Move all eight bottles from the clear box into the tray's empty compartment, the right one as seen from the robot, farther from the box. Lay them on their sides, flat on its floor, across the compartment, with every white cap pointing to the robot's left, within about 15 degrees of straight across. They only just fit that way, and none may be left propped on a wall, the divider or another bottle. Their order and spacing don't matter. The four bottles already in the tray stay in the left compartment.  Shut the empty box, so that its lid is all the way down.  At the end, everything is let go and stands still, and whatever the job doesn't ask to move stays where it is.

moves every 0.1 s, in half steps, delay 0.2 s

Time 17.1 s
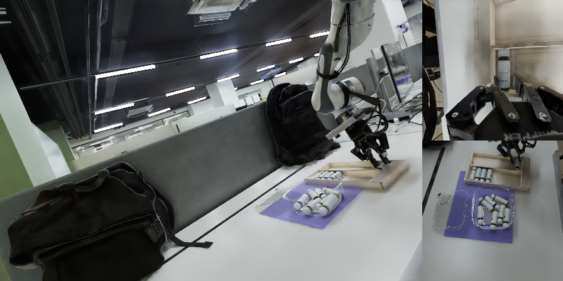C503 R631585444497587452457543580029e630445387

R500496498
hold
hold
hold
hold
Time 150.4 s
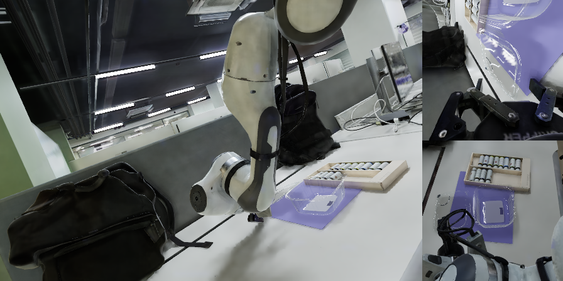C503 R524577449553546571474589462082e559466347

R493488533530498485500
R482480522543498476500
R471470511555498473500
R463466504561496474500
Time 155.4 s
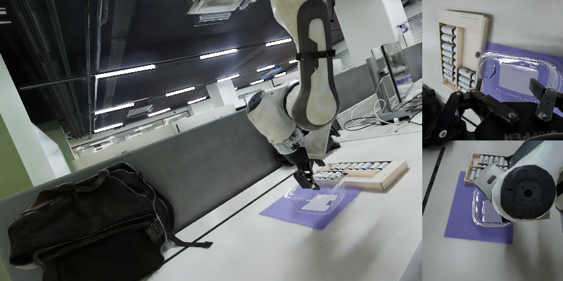C503 R568568423539586532434551445082e590422345

hold
hold
hold
hold
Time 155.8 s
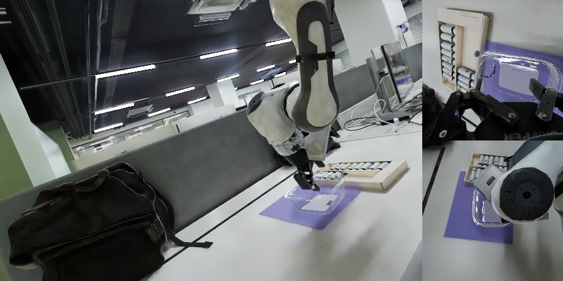C503 R568569424539586533434551445082e589422346

hold
R500502498
R500504498
R500508498
R502510498
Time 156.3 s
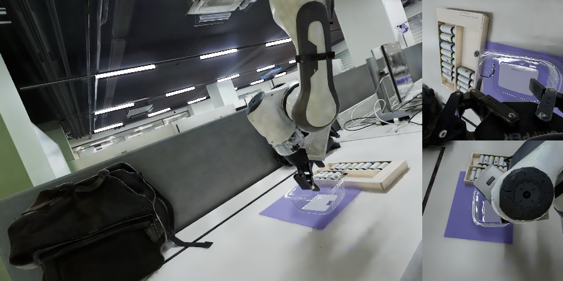C503 R568569424539586532434551445082e589422345

R502514498
R502516498
R502516498
R500500500
hold
R500498500
hold
R503480488
R506462477498500500500
R496434461
R489408449496502500500
R452398435500510496500
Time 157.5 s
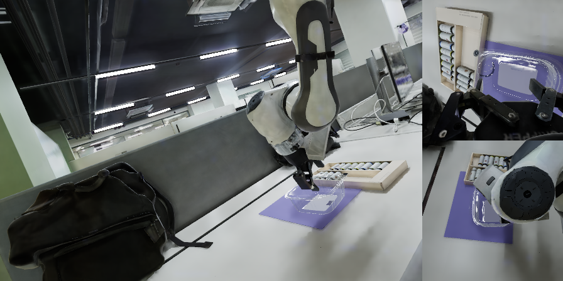C503 R567568423538587532434550444082e590421345

R419400424503516494500
R392424411505518490500
R380450410507520489500
R392466419507520489500
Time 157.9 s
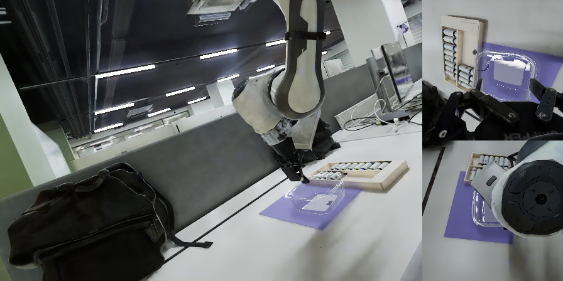C503 R558557415539587531432550446082e594417339

R407474430507518489500
R436480455507516491500
R456484474507514491500
R489484493507510495500
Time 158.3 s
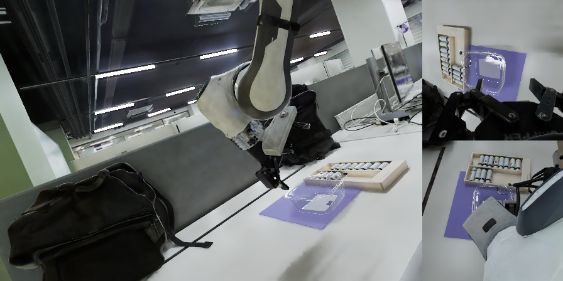C503 R541551401543585529431552451082e590417334

R510482503504506496500
R516484504504506498500
R516484504504506498500
R516484504504506498500
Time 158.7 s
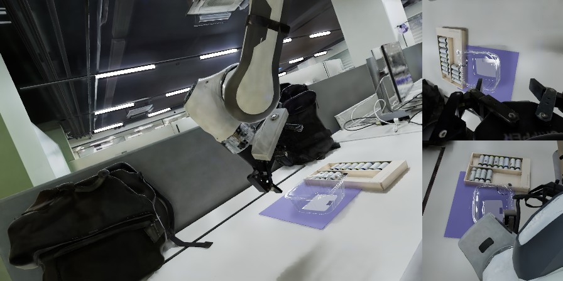C503 R537550399545584529430554452082e588418333

R516484504504506498500
R516484504504506498500
R514484501504506498500
R510486499
R506490497
R502496496
hold
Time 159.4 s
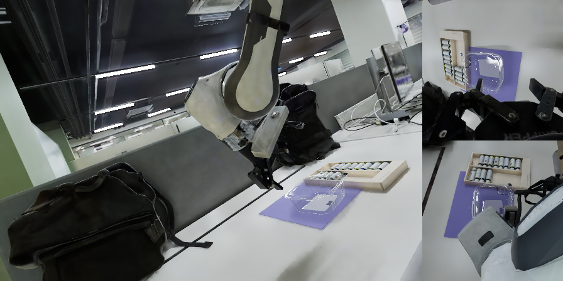C503 R539549400546584529429555455082e589418333

hold
hold
hold
hold
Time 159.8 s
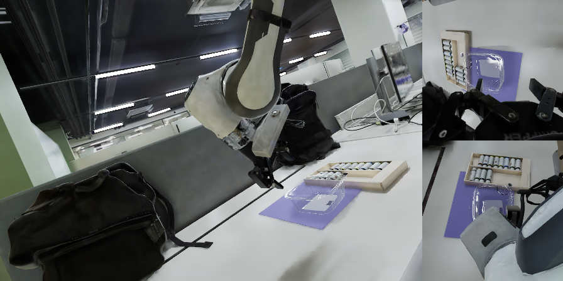C503 R539548399546584530429555455082e590417333

hold
hold
hold
hold
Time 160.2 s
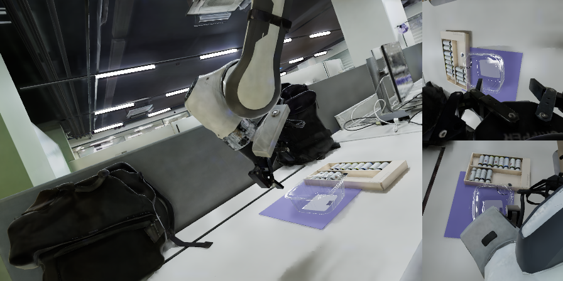C503 R539548399546584530429555455082e590417333

hold
hold
hold
hold
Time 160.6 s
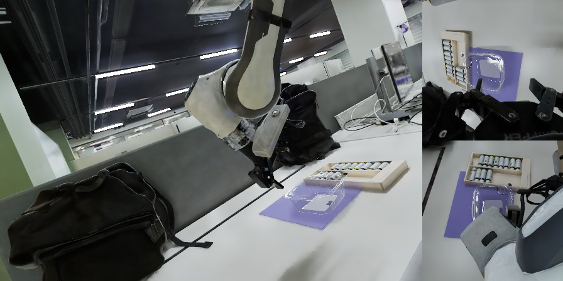C503 R539548399546584530429555455082e590417333

hold
hold
